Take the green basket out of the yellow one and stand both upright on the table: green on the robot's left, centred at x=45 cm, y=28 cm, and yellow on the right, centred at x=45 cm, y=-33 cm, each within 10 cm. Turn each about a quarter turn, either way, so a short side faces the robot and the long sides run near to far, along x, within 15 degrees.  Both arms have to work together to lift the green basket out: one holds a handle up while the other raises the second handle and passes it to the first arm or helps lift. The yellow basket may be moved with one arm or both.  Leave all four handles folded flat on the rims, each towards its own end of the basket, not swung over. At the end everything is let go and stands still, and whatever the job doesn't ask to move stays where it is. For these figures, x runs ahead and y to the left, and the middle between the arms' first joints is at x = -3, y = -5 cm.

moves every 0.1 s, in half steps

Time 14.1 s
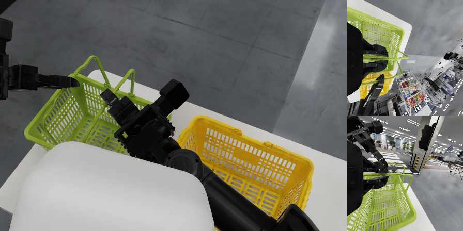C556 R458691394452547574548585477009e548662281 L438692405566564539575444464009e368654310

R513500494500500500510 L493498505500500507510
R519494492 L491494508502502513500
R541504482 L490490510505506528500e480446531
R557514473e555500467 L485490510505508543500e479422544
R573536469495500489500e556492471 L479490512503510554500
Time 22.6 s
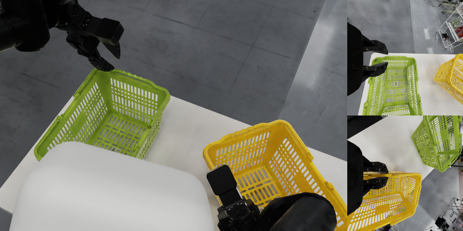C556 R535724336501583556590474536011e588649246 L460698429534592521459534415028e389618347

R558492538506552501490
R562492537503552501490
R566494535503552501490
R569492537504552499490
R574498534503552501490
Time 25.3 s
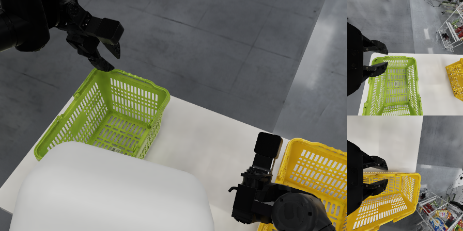C556 R563724344542583538587475458036e580659250 L460698429534592521459534415028e389618347

R463430472
R467432474e558410521
R471436476
R482452481502496496500
R488464486
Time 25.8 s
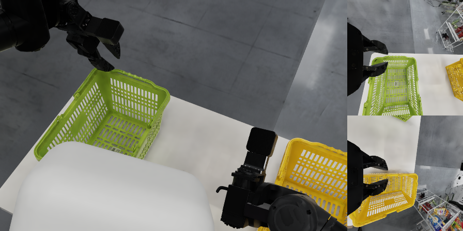C556 R555710339541583539587477457036e590642254 L460698429534592521459534415028e389618347

R494484492e512462514
R499492498e504480509
hold
hold
hold
hold
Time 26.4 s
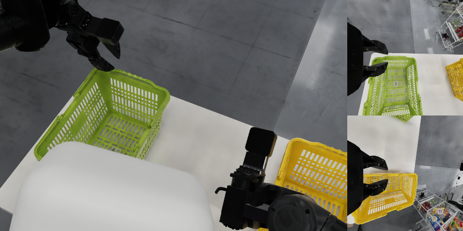C556 R555708338541582539587476458036e591638256 L460698429534592521459534415028e389618347

hold
hold
hold
hold
hold
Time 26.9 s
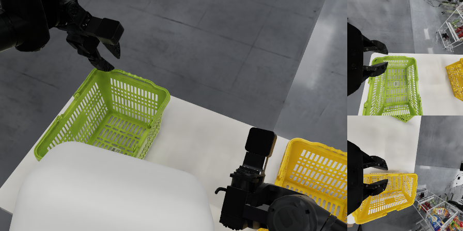C556 R555708338541582539588476458036e591638256 L460698429534592521459534415028e389618347

hold
hold
hold
hold
hold
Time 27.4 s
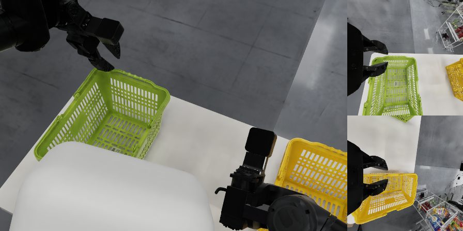C556 R555708338541582539588476458036e591638256 L460698429534592521459534415028e389618347

hold
hold
hold
hold
hold
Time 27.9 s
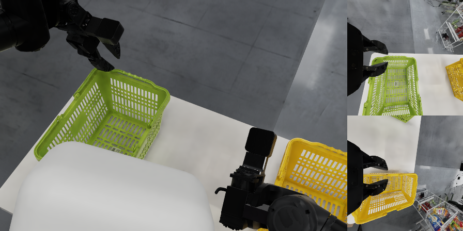C556 R555708338541582539588476458036e591638256 L460698429534592521459534415028e389618347

done
